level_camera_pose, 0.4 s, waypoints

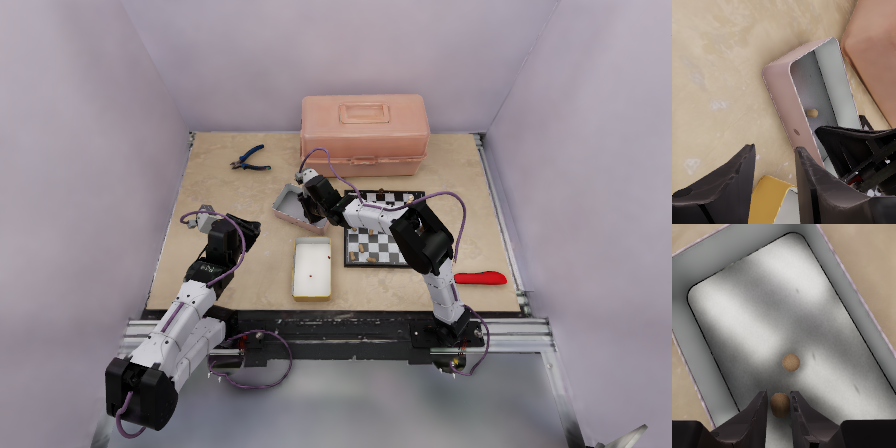R -86 915 541, -51 67 53, 78 10 62, 14. L -235 828 436, -4 51 86, 58 -69 43, 28. Camera 962, 0 88 48, 100 -1 0
R479729385449567553578510562014 L441707359496551586558431543028

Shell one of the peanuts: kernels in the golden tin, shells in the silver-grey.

R480729387450566556580510559028 L440706360494549587557430543028
